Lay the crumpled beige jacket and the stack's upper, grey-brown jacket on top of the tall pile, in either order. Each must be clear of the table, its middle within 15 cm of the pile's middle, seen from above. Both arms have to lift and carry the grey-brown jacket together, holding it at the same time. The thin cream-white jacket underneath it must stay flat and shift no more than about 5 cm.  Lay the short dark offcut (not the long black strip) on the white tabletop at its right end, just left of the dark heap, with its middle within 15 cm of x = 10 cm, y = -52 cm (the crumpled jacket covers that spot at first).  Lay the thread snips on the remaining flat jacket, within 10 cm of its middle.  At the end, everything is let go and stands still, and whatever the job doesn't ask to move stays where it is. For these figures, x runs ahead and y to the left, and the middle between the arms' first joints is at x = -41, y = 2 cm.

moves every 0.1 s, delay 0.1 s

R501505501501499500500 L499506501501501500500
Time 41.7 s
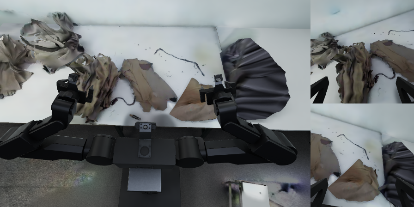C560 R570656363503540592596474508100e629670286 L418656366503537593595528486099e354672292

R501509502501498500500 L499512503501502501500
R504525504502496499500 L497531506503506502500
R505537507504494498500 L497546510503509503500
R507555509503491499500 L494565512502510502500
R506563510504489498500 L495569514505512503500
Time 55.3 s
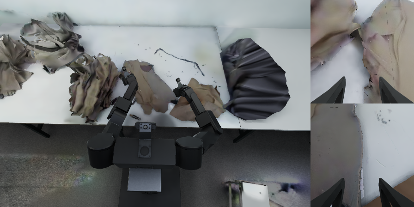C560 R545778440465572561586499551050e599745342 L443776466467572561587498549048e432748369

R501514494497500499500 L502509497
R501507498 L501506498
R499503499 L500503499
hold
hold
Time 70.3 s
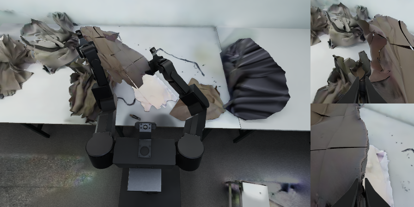C560 R489697437443550566576501565009e574717375 L390678449451548573583501556009e419726378

R434497497500492499493 L431496481502493498491
R434496498501493499492 L428497481501494498491
R433496497501493499492 L427499482500493499491
R433501496501492499492 L429506483500493499491
R435508497501492498492 L431512484500494498491
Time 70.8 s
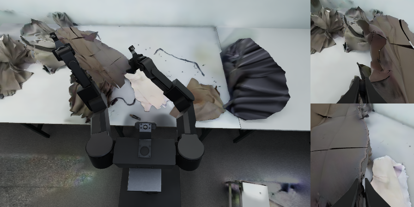C560 R458695438436548560569502573009e552712382 L359676442444545569578501563009e405724374

R450522499500494498492 L444526488498495497491
R463530499500497498492e477498500 L457536493497497497491
R478538500e490506498 L475546499497499498491
R484545500500499497492 L482555500496499497491
R485549498 L486554501497499497491
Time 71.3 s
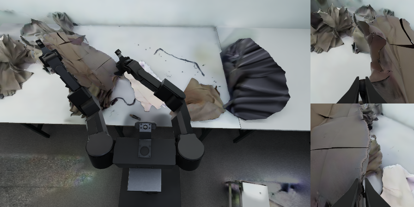C560 R440703439432545558565499576009e539711383 L339687439441546566575500566009e396727367

R485549497 L487551501498499497491
R487542497 L490549501497500497491
R490536497 L492548500497500496491
R492530496e499505498 L494544500497500496491
R493527495e500503499 L496541500497500496491
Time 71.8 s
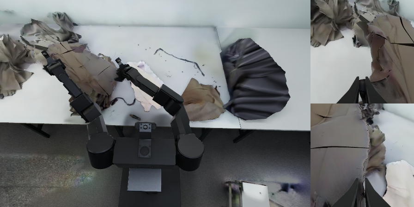C560 R437720440433546558565500576009e537719381 L335706439442549565574500567009e396737361

R495520495500498498492 L500534502497501497491
R495514494 L501531503496501497491
R496514494499497499492 L502525505497501497491
R496513494499497498492 L503522505497501497491
R496512494499498498492 L503522505497501497491
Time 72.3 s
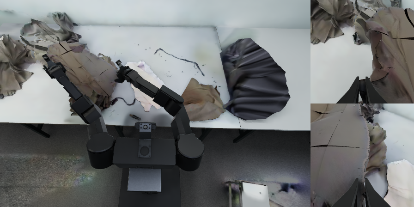C560 R436724441432545559565500576009e537720381 L333711438442550565574500567009e396741359

R496511493498498498492 L503522505497501497491
R495511493498498498492 L503522505497501497491
R496511494499498498492 L503522505497501497491
R496511494 L503522505497501497491
R496511493499498498492 L503522505497501497491
R496511493499498498492 L503522505497501497491
R496511493498498498492 L503522505497501497491
R495511493498498498492 L503522505497501497491
R495511493499498498492 L503522505497501497491
R496510493 L503521505497501497491
R495511493499498498492 L503521505497501497491
R495511493499498498492 L503522505497501497491
R495510493499498498492 L503521505497501497491
R495510493499498498492 L503521505497501497491
R495510493499498498492 L503521505497501497491
R495510493499498498492 L503521505497501497491
R495510493499498499492 L503521505497501497491
R495510493499498498492 L503521505497501497491
R495510493499498498492 L503521505497501497491
R495510493499498498492 L503521505497501497491
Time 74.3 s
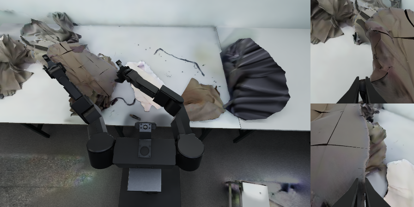C560 R437724441433545559566500576009e537720381 L333712438442550565574500567009e396741359

R495510493499498498492 L503521505497501497491
R495510493499498498492 L503521504497501497491
R495510493499498498492 L503521504497501497491
R495510493499497498492 L503521505497501497491
R495510493499497498492 L503521505497501497491
R495510493499498498492 L503521505497501497491
R495509493 L503521504497501497491
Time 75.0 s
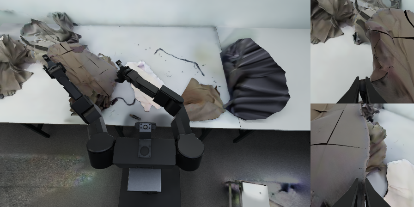C560 R437725441433545559565499576009e537720381 L333712438442550565574500567009e396741359

R495509493499498499492 L503521505497501497491
R495509492499498499492 L503521505497501497491
R495510492499498498492 L503521504497501497491
R495510492499497498492 L503521505497501497491
R495509492499497499492 L503521504497501497491
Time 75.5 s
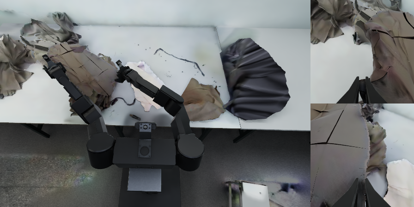C560 R437725441433545559566500575009e537720381 L333712438442550565574500567009e396741359

R495509493499498499492 L503521504497500497491
R495509493 L503520504497500498491
R495509492499497498492 L503518505497501498491
R495509492499497498492 L503518505497501498491
R495509492499497498492 L503518505497501498491
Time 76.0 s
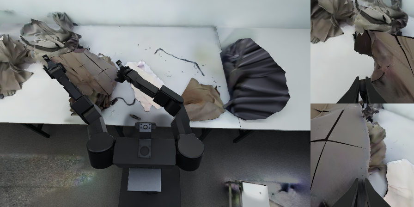C560 R437725441433545559566500575009e538720381 L333712438442550564574500567009e396741359

R495509492499498499492 L503518504497501498491
R495509493499498499492 L503518504497501498491
R495509492499497499492e499499500 L503518504497501498491
R495508492499497498492 L503517504497501498491
R495508493499498498492 L503518504497501498491
R495506493500498498492 L503518504498500498491
R495505493500497498492 L503518504498500498491
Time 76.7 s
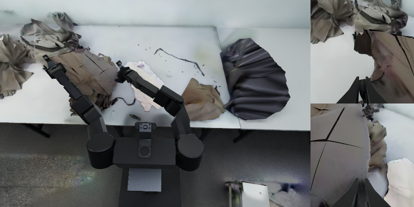C560 R437726441433546558566500575009e538720381 L333712438442550564574500567009e396741359

R495505493500497498492 L503518504497500498491
R495505493500497498492 L502517503497501498491
R495505493500498498492 L502517503497501498491
R495505493 L502517503497500498491
R495505493500497498492 L502517503497500498491
R495504493499497499492 L502517503497500498491
R495504493500497498514 L502517503497500498514
R495504493500498498514 L502517503497500498513
R495503494500498499513 L503517504497501498512
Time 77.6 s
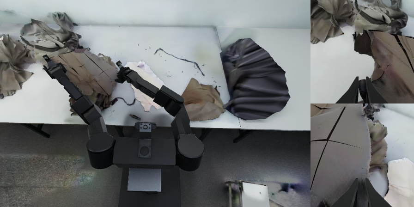C560 R437727441433546558565500576015e538720381 L333713438442550564574500567015e396741359

R494502494 L504515504497502497500
R501497490500498499518 L507504500498501498519
R509491486500499499518e514494502 L509490496500501499518
R529482476501499501510e535498501 L517465487501501500511
R545476468 L525442479
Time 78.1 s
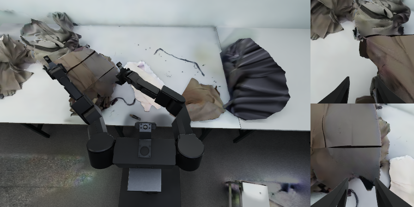C560 R439726436433548556565501576039e542720380 L334715437444555562574501567037e397741360

R556484467500502499500 L534436477505506503505
R556498468497504498500 L541443476506511504505
R555517474495506498500 L546469475505518503511
R557529482494508497500 L548486475505524503509
R558534486494508496500e542526477 L558493480511527492513
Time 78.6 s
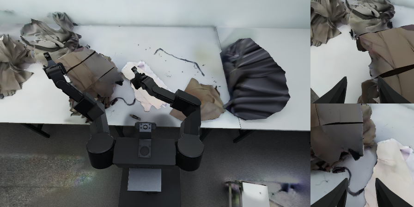C560 R468726424441555560572500570040e566723376 L349698424453555569586509551047e406735367

R557533486494508496500e541524474 L558491473510528493509e599342561
R556532486493509497500 L538495475508518494510e553381530
R534518492497505498500 L527498487507509493507e527431510
R511505496 L513501498503502495500
R495498498 L503505499
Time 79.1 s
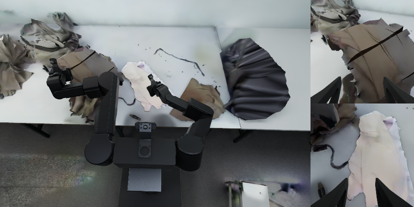C560 R493740419454564562580500560040e584730366 L366695417480550584597500524061e439695387

R494498498 L501503498
R494498498 L501502498
R494498498
R496500498
R498501499
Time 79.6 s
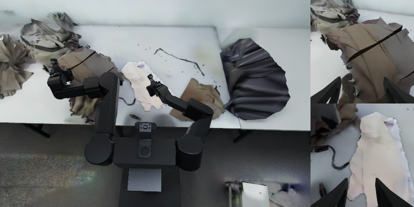C560 R492739419453563562580501560040e583730366 L366696417480551584597499524062e440696387

hold
hold
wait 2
L499499500500499500500e500503500
L494497497501497501500e497507500
L488494493502494502500e494513499
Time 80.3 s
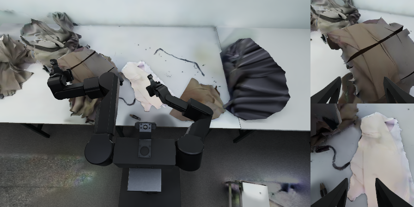C560 R491739419453563561580501560040e583731366 L366697416479550584597498525062e440697387

L481487488503490503500e489518498
L476482483504488505500e484522497
L473477480505487507500e480526495
L474473479506486508500e477530493
L479468480507486509500e476534491
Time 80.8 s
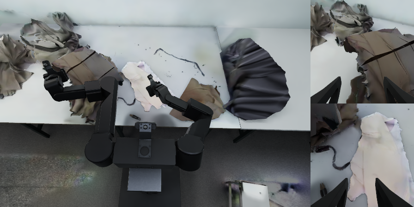C560 R491739419453563561580501560040e583731366 L357690411463542583591498541062e435708386

L487465483507488510500e475535488
L495461487508490512500e474536485
L503460491509493513500e473536483
L514462497510496514500e473536480
L524466503509499513500e473535477
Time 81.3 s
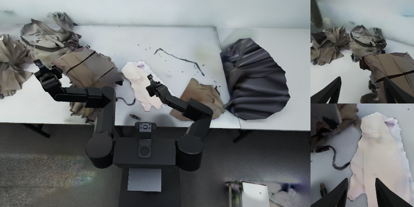C560 R491739419453563561580501560040e583731366 L353673405445520581583501556062e423725379

L535473510507504512500e473534475
L543480516506507512500e473531473
L548489520505509510500e474529472
L555501524503512508500e476526471
L557511525500513506500e477523472
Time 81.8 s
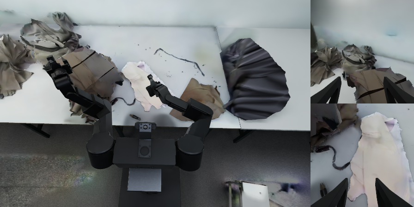C560 R491739419453563561580501560040e583731366 L372664411453499588588503547062e411742367

L558520524498514504500e479520473
L557527522497515502500e480516474
L554533519495514500500e482514475
L549537516493513500500e484511477
L544536512493512500500e486509481
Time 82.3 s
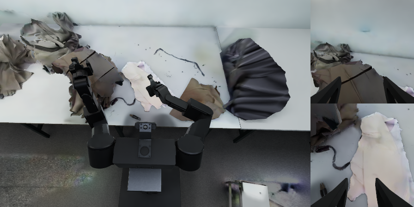C560 R491739419453563561580501560040e583731366 L399677421477503597597502523062e402751354

L537534508493509499500e488507483
L530530506494508499500e490504487
L523522504495506499500e493503490
L512514501497503500500e495501494
L507504501e496499498
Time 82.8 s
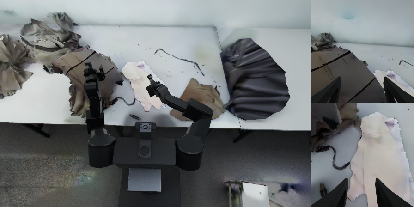C560 R491739419453563561580501560040e583731366 L414691424491513599600498509062e398755347

L503501500
L502500501
L502500501
L503500501
L503500501
hold
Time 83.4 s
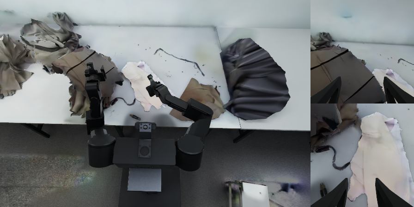C560 R491739419453563561580501560040e583731366 L415692424492514599600499508062e397755347

hold
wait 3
R507502499499502500500
R514505499498503499500
R533512496496505497506
R551518495495509496506
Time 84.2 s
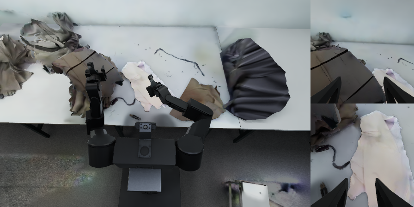C560 R493741418454565561581502559041e585731364 L415692424493514599600499508062e397755347

R568523495493512494509
R570524492492511494507
R571519492492511495509
R574519491492512495506
R574516492492511495506
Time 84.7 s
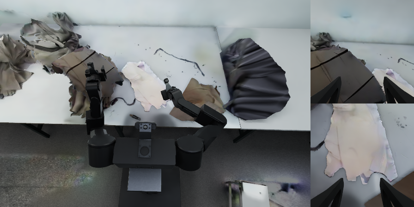C560 R524751415471576559590501543054e603730350 L415692424492514599600499508062e397755347

R574515491492509496500
R576511493492509496500e536484457
R580510494491510495500
R580512496491511496506
R582512496491512495506
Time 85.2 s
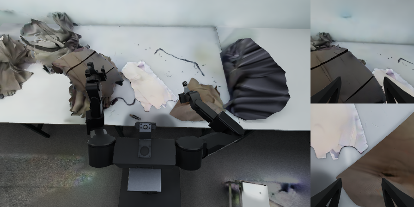C560 R557758409482585549595502531059e619723331 L415692424492514599600499508062e397755347

R572525498492511495505
R560536502493509496500
R537544502494506498500
R523543504497504499500
R510532502e495515500
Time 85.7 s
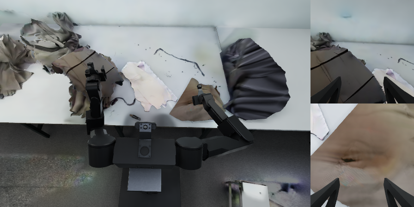C560 R583771410491590543598500519065e625718322 L415692424492514599600500508062e397755347

R503525500e495514501
R500512500
R503501502
R505499501
R504499501
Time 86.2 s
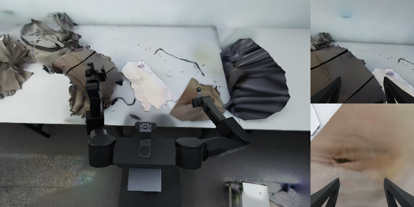C560 R583779409491591541598501519065e623723322 L415692424492514599600500508062e397755347

R505499501
R505499501
R504499501
R502499501
R501499501
R501499501
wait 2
R500503502
R500509504
R500514505
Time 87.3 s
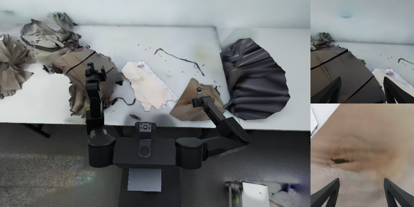C560 R585780410492591541598500518065e623723322 L415692424492514599600500508062e397755347

R496517504
R494516503
R495517501
R496518500
R496518499
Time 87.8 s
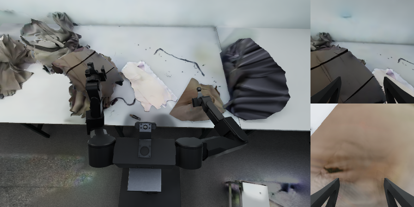C560 R585784413492590543598500517065e622725324 L415692424492514599600500508062e397755347

R496519499
R496519498
R495517496
R495514495
R496512495
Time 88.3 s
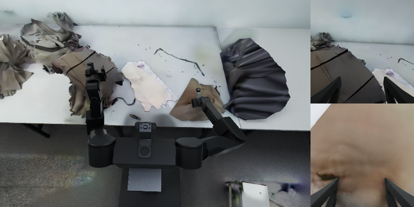C560 R585788415493590543599500517065e620727325 L415692424492514599600500508062e397755347

R496513495
R495514494
R495513494
R495513494
R495513494
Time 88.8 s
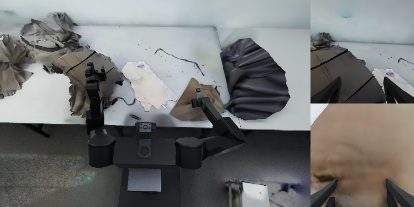C560 R585789415493590543599500517065e620728325 L415692424492514599600500508062e397755347

R495513494497499500460
R495514494497499500460
R495514493497499500460
R495514493497499500470
R498513493497500500485
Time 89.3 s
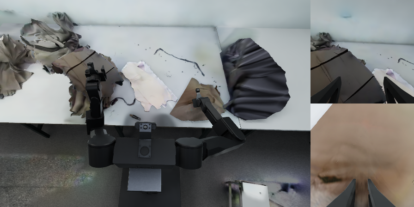C560 R584790415492589544598500518013e620728325 L415692424492514599600500508062e397755347

R499513493497500500492
R498513493497500500493
R498512493497500500493
R498512493
R498511493
R498511493
R498511493
R498511493
R498511493
R500500500500500500493
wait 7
R500494499501500500493
R500487500502500501493
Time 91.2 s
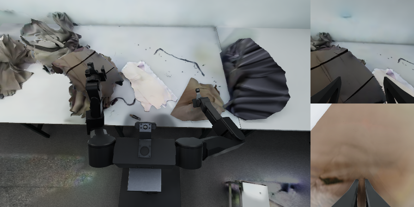C560 R584790416492589544598500518009e620728325 L415692424492514599600500508062e397755347

R499467499505500501493
R500449499509500502492
R499428501513498503492 Le492495498
R498419502515498502492 Le490494497
R495414503516498502492
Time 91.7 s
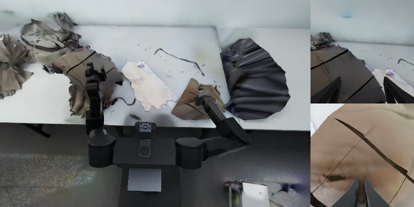C560 R586775414491586551599500516009e624723321 L415692425492514599600499509062e396754347

R493409504517498503492e510482485
R487407505519498503492e507487490 L502500500
R479410503520498504492 L502500500
R455434498513487502492
R435449498509478501492 Le491494498
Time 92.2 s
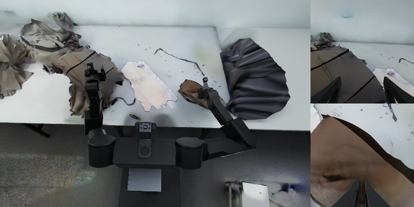C560 R581744414488574566598501518009e627717317 L414692424492514599600500508062e394753346

R425468498507477501492 Le489493497
R418482496505476502492 L498499499
R429499487502479500492e480523529 L498498498
R442509483501484498492e482522522
R462526476497491497492
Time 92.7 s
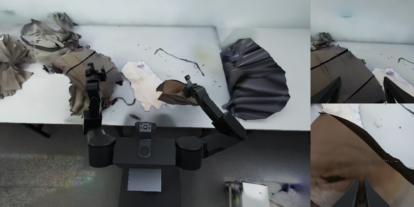C560 R551738412466572561587499549009e621723329 L415692425492514599600500508062e392752345

R476539470494495496492 Le491494498
R487543469493497496492 Le490493497
R490541470494497496492
R492540473494498496492
R493542474493498496492
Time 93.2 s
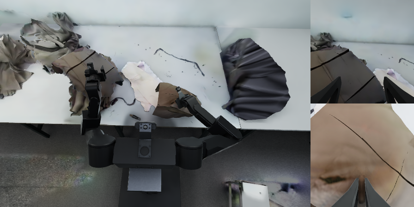C560 R543760400470582549585499553009e617731329 L414692424492514599600500508062e390750345

R494538492494498496492
R496535510495498497492 Le492493499
R500526530497500498492 L506504498498501500500e491493497
R504521538497501497492 L508507495497503503500
R505521537496502497492 L522516489494507502500
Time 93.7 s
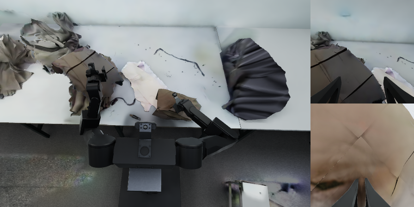C560 R541776402473587541583499556009e614736330 L417693424494515599600500506062e388749344

R505525531495502497492e483509518 L533528484489511503500
R505521518495501498492e488507511 L547539479486515504500
R504506517 L551543476485515504500e495501493
R502496511502501500514 L555544474484517503500e495498496
R500493508502500500514 L554545473484518506500
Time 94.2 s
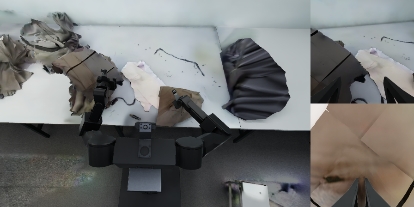C560 R543787411477591535583500555009e608738337 L436707415514535593599504484062e388750343

R498490506502500501520 L550544474484516505500
R498488507502500501510 L553546474483517503500e505499507
R501472502502500501516 L558544476483518502500e504492515
R505457498503500501511 L554542478484517506500
R516438493506498502508 L555536485486516505500
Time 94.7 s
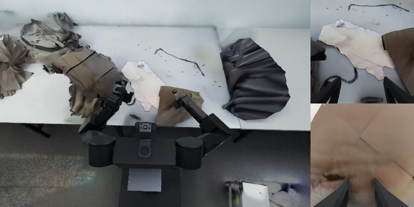C560 R544785410478592533584501554037e610737336 L463729401535561571588504453062e391750346

R530428489507499502500 L559537490485515504500e525493531
R549440485511499503509 L562539497487512504500e534495533
R554455482514498506508 L559535505493508506500
R565474474511499505511 L562535509494507505500
R567484471508499504507 L565536511493507505500e548494530
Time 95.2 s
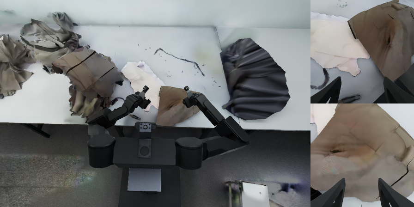C560 R562763402469584544582501557050e624720320 L492745396544574550574501433062e405747360

R566481474509500504511 L561534516493506505500e546485531
R568482477509501503508 L558533518494507507500
R570485478507501502511 L555536519494505506500
R567486479507501502507 L552541518494503505500
R551489486505502501506 L540541522496499504500e538493510
